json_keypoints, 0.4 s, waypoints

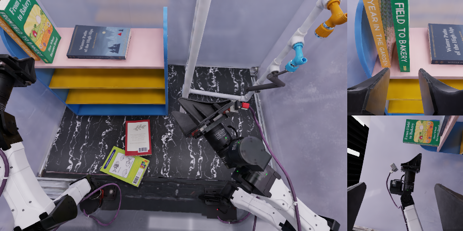R 193 -60 496, 77 61 20, 14 14 -98, 96. L 322 404 503, 100 8 5, 8 -100 0, 42. Camera -28 -41 903, 44 0 -90, 4 -100 2
{"right": {"points": [100.3, -133.2, 471.9, 184.3, -68.6, 552.8, 200.7, -51.8, 439.0]}, "left": {"points": [202.3, 395.1, 497.1, 324.2, 373.2, 503.0, 319.4, 435.4, 503.2]}}

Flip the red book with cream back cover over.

{"right": {"points": [100.3, -133.2, 471.9, 184.3, -68.5, 552.5, 200.6, -51.9, 439.5]}, "left": {"points": [199.3, 394.8, 507.9, 320.9, 371.2, 516.7, 316.6, 434.7, 516.8]}}
